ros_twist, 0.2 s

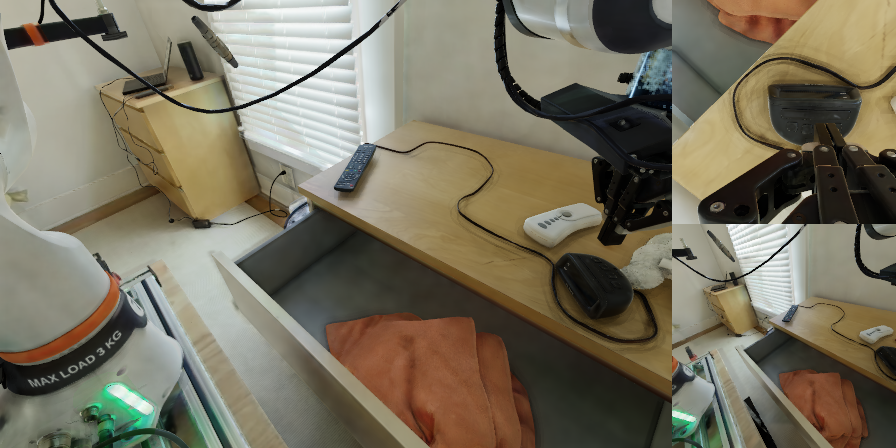R 552 -349 114, -1 -1 -100, 65 76 -2, 0. Camera 111 -383 422, 45 64 -62, 76 -64 -12

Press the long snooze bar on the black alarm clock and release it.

twist: {linear: {x: 0.007, y: -0.007, z: -0.019}, angular: {x: 0.01, y: 0.00, z: 0.00}}
gripper: {position: 0.000}
